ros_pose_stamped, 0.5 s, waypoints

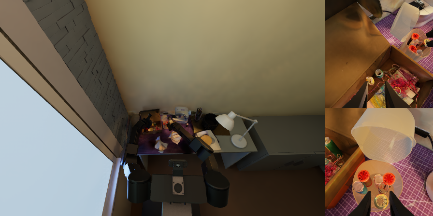R 609 42 73, 60 49 -64, 63 -78 0, 23. L 601 209 123, 60 -47 -65, -62 -79 -1, 21. Camera -95 61 1216, 63 3 -78, 3 -100 -2
right_pose: {position: {x: 0.6087, y: 0.0423, z: 0.0727}, orientation: {x: -0.853, y: -0.303, z: -0.400, w: 0.143}}
right_gripper: {position: 0.0229}
left_pose: {position: {x: 0.6009, y: 0.2095, z: 0.1229}, orientation: {x: 0.858, y: -0.297, z: 0.398, w: 0.134}}
left_gripper: {position: 0.0211}

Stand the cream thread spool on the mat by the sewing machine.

right_pose: {position: {x: 0.6092, y: 0.0413, z: 0.0616}, orientation: {x: -0.855, y: -0.306, z: -0.395, w: 0.141}}
right_gripper: {position: 0.0181}
left_gripper: {position: 0.0213}
